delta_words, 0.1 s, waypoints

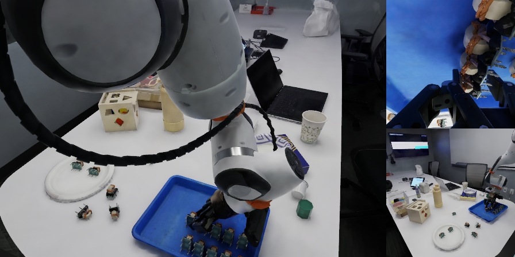R -13 615 445, -58 79 20, -43 -9 -90, 40. Camera 641, -2 56 83, 100 4 0

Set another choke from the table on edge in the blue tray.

R left 1 near 1 tipaway 0 close 35
